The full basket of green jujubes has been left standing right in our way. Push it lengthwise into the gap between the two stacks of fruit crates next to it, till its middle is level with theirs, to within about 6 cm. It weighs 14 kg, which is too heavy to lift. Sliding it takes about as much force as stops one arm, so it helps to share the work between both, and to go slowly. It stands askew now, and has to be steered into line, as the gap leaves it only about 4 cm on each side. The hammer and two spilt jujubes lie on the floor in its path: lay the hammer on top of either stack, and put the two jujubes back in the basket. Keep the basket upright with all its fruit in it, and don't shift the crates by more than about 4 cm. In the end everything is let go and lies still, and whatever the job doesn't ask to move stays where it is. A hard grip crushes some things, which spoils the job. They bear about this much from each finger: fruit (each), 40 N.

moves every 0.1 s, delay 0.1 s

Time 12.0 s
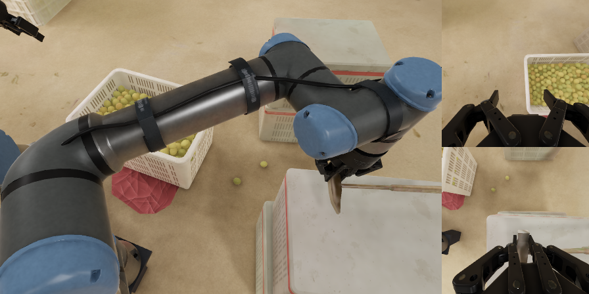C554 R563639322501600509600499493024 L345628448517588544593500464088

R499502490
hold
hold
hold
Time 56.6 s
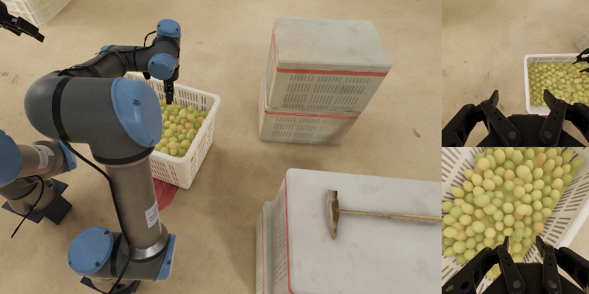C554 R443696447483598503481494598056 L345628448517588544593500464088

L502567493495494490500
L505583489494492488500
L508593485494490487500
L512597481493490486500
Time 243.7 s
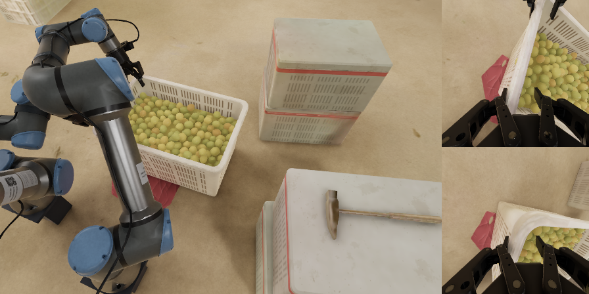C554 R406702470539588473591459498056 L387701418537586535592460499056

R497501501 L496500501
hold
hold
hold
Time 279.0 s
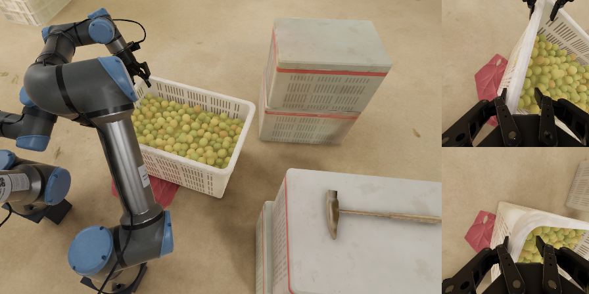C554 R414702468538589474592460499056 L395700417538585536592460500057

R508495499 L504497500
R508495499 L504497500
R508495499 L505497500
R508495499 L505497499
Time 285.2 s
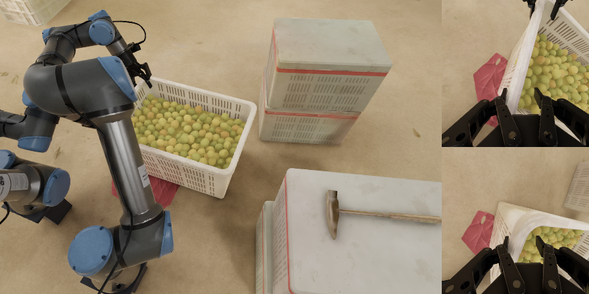C554 R415703467540588474591459500056 L396702416537585536592460500056

R507495499 L503497500
R507494499 L503496500
R507494499 L504496500
R508493499 L504496500
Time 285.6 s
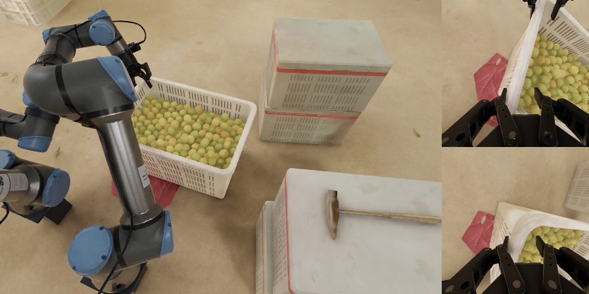C554 R415703467539588474591459500056 L396701416537586536592460500057

R508493499 L504495500
R508493499 L504495500
R508492499 L504495500
R509492499 L504495500
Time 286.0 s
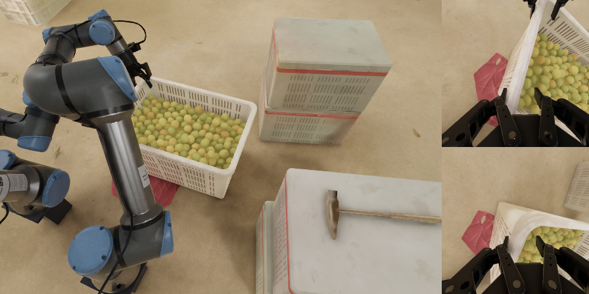C554 R415702467539588474591459500056 L397701416537586536592460500057

R509492499 L504495500
R509492499 L504495500
R509493499 L504496500
R508494499 L504497500
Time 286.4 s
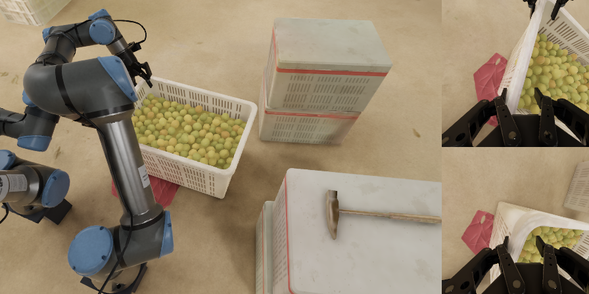C554 R416702467539588474591459500056 L397700416537586536592460500057

R508494499 L504497500
R508494499 L504497500
R509494499 L504497500
R509494499 L505497500
R509494499 L505497500
R509494499 L505497499
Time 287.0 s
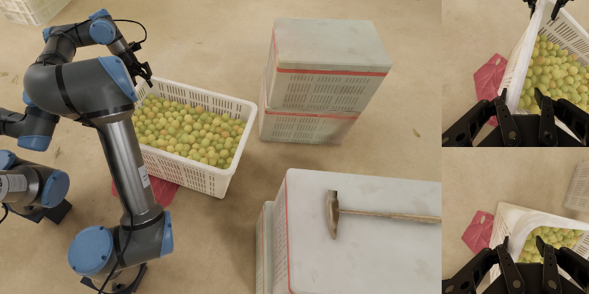C554 R416702467539588474591459500056 L397700416537586536592461500057

R509494498 L505497499
R509494498 L505497499
R509495499 L505497499
R509494499 L505497499
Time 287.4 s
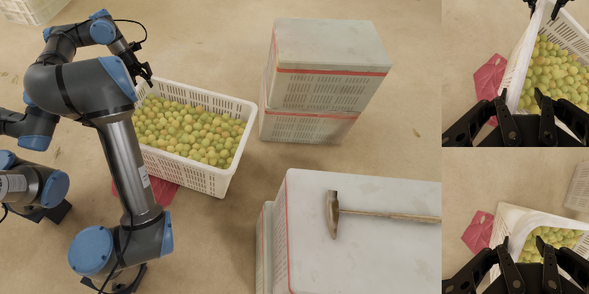C554 R416702467539588474591460500056 L397700416537586536592461500057

R509494499 L505497499
R509495498 L505497499
R509495499 L505498499
R500500500 L500500500500500500500
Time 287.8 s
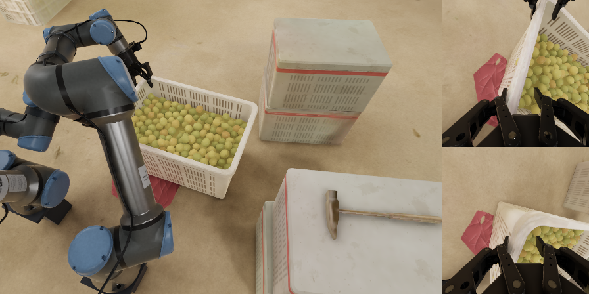C554 R416702467539588474591459500056 L397701416536586536592461501057

R500500500 L500500500
L496499501
R495501501 L497498501
R495500501 L497499501
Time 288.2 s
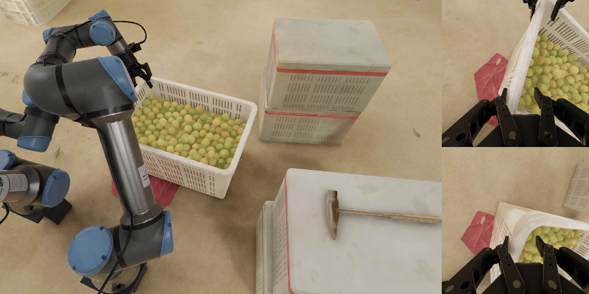C554 R415703468540588474591459500056 L396701416537586536592461500056

R496500501
hold
hold
hold
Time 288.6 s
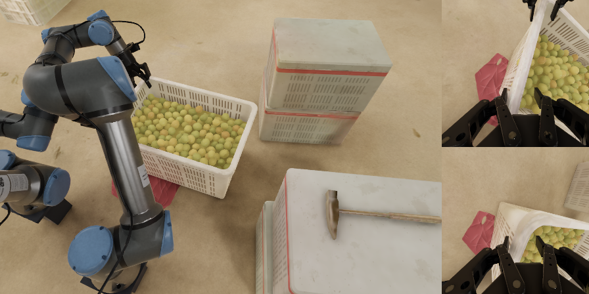C554 R414703468540588474591459500056 L395701416537586536592461500056

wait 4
R502500500499500501500 L501501501
R504499500 L502502501
R505498500 L502503501
R505498500 L502502501
R504498500 L502501501
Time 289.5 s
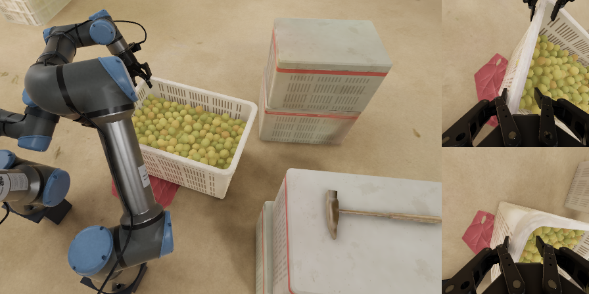C554 R415703468539588473591460500056 L396701417537586536592460500056

R504498500 L502500500
R504497500 L502499500
R505497500 L502499499
R506497499 L502499499
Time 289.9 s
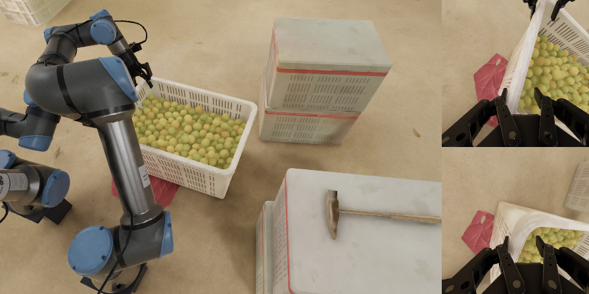C554 R416703468539588473592460501056 L397701417537586536592461500056

R507496499 L502499499
R507496499 L503498499
R508495499 L503498499
R508495499 L503497499
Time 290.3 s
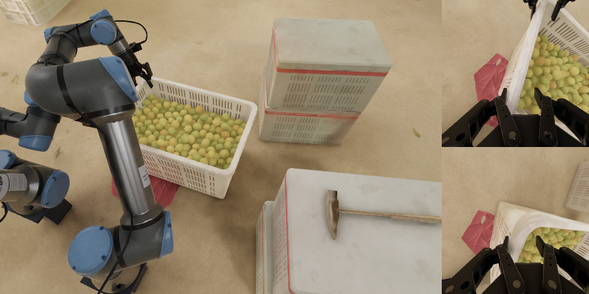C554 R416703468539588473592460501056 L397701417536586536592461501057

R508494499 L503497499
R509494499 L504496499
R500500500 L500500500500500500500
L500500500
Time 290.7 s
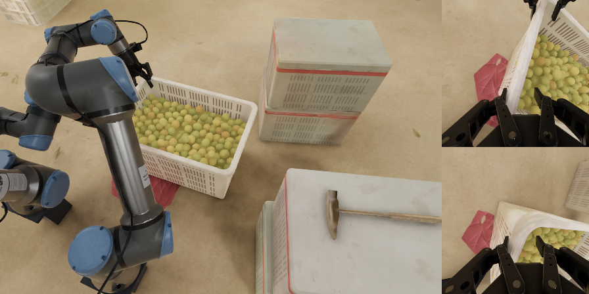C554 R415703468539588473592460501056 L397701417536586536592461501057

R500498499 L500501501
R499502500 L497505501
R499502500 L497505501
L497505500
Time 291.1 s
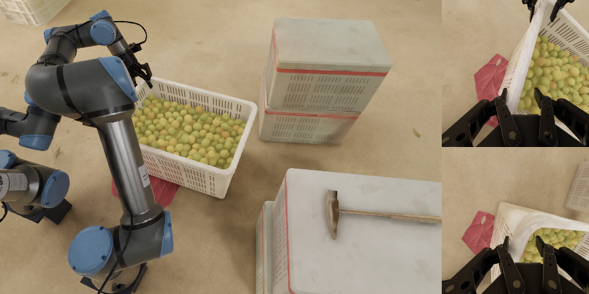C554 R415703468539588474591460500056 L397702417536586536592461501056

hold
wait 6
R500498500 L501499499500501499500
R500497500 L501498499501501497500
R501496500 L501498498
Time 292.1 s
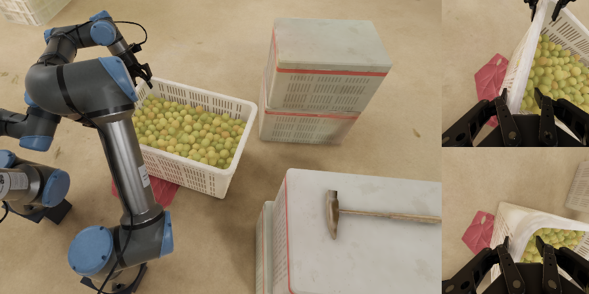C554 R415704468539588473591460500056 L396702417537586536592461500056

R501495501 L500498498
R502495500 L501498498
R503495500 L502498499
R504496500 L503498499
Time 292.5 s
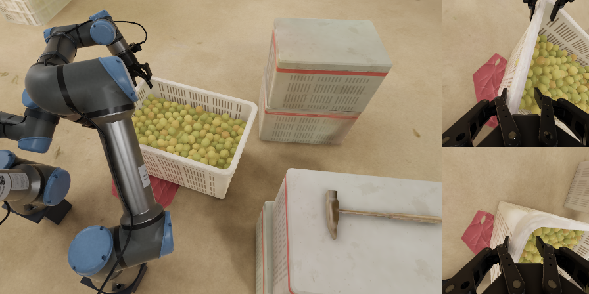C554 R415703468539588473591460501056 L396702417538585537591459500056

R504497500 L503498500
R505496500 L502498500
R506496499 L503498500
R506495499 L503497500
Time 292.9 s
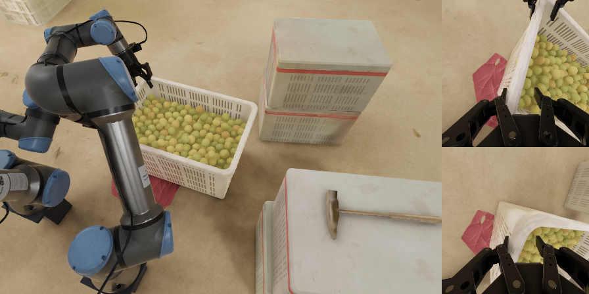C554 R416703468539588473592460501056 L397701416538585537591459500057

R507495499 L503497500
R507494499 L503496500
R507494499 L504496500
R508493499 L504495500
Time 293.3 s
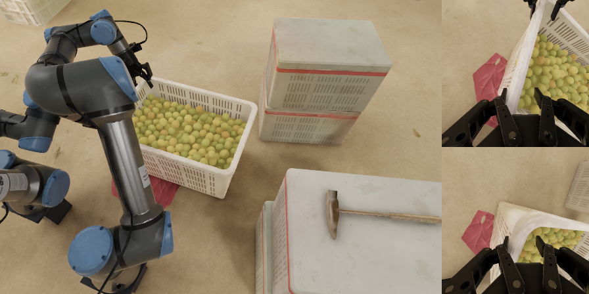C554 R416703468539588474592460501056 L397701416537585536591460500057

R508493499 L504495500
R508493499 L504494500
R508492499 L505494500
R508492499 L505494500
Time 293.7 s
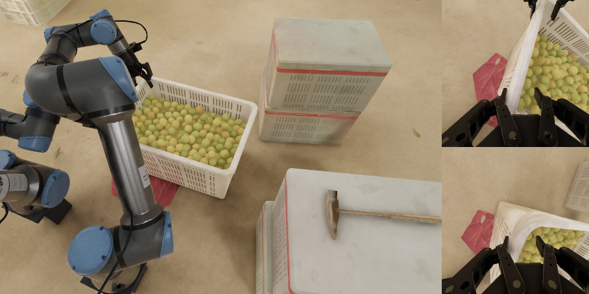C554 R416702467539588473592460501056 L397701416537585536592460501057

R508493499 L505495500
R508493499 L504495500
R508494499 L504496500
R508494499 L504496500
R508494499 L504496500
R508494499 L505496500
R508494499 L505496500
R508495499 L505497500
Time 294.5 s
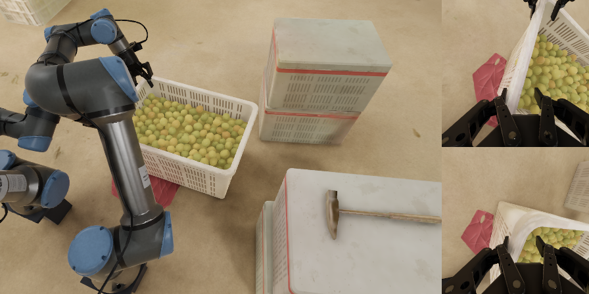C554 R417702467539588473592460501056 L398700416537585537592460501057

R508495499 L505497499
R508495499 L505497499
R500500500 L500500500500500500500
R500500500 L500500500500500500500
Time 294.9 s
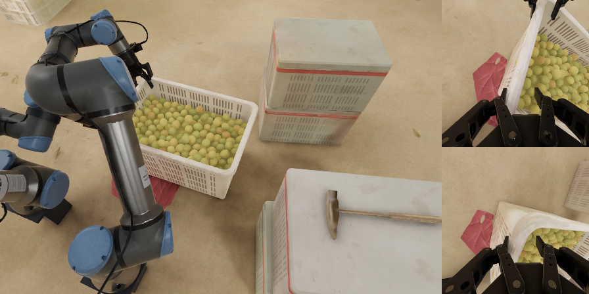C554 R416703467539588473592460501056 L398701416537586536592460501057

R499499500 L500496501
R496494499 L497501500
R495498501 L497500501
R496499501
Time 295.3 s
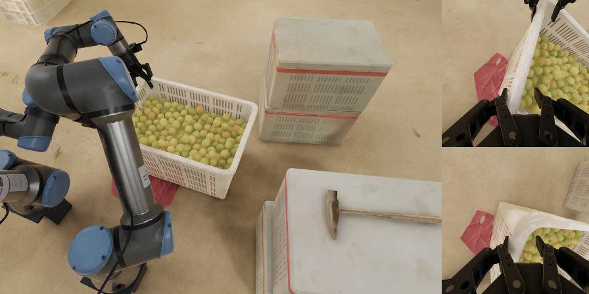C554 R416703467539588473591460501056 L396701416537586536592460501056

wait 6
R501499500 L501500500
R503499500 L502501501501501499500
R504498500 L502501501
R505498500 L502502500
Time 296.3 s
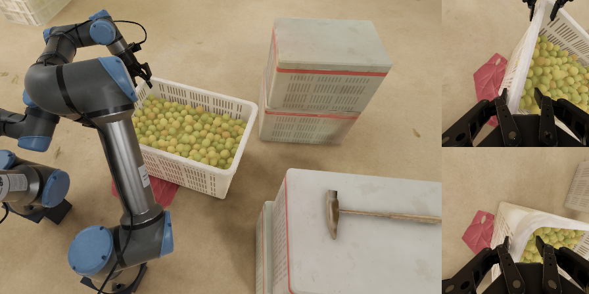C554 R415703468539588473591460500056 L397701417537585536592460500056

R504498500 L501501500
R504498500 L502501499
R504497499 L502499499
R505497499 L502499499
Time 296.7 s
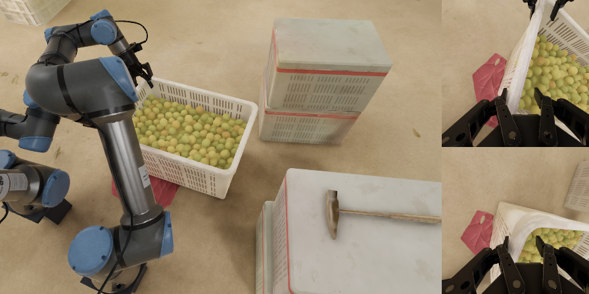C554 R416703468539588473591460501056 L397701416538585536591460500056

R506497499 L502499500
R507496499 L503498500
R507496499 L503498500
R507495499 L503497499
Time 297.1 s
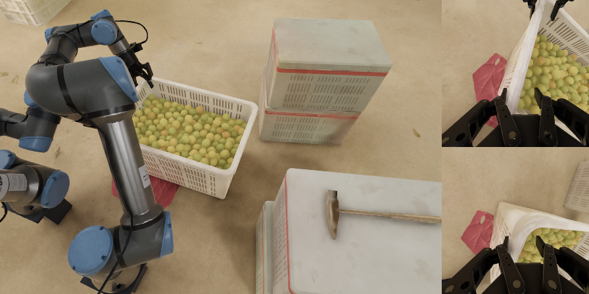C554 R416703468539588473592460501056 L398701416537585536592460500057

R507495499 L504497499
R508494498 L504496499
R500500500 L500500500500500500500
R500500500 L500500500
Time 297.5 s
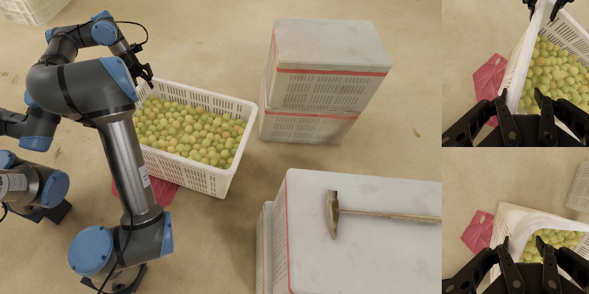C554 R416703467539588473592460501056 L397701417537586536592460500056

L499502501
L497505500
L497505501
L498504500
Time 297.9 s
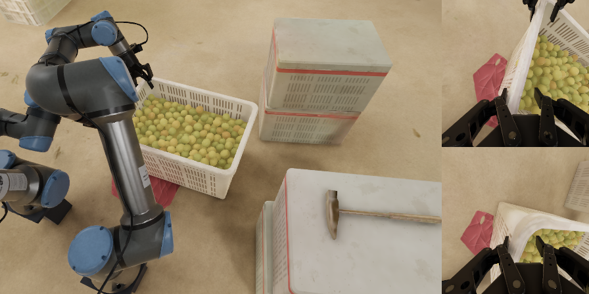C554 R416704468539588473591460500056 L397702417537586537592460500056

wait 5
R500499500 L500500499
R500497499 L501499498500501499500
R499496499 L501498498
R499496499 L501498498
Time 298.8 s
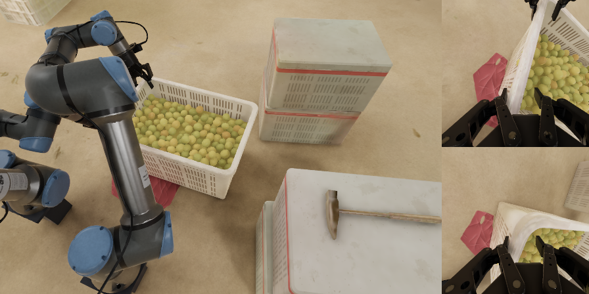C554 R416703467539588474591460500056 L397702416537585536592460500056

R501498499 L501498499
R502498499 L502498499
R503498500 L503498500
R505498499 L502498500
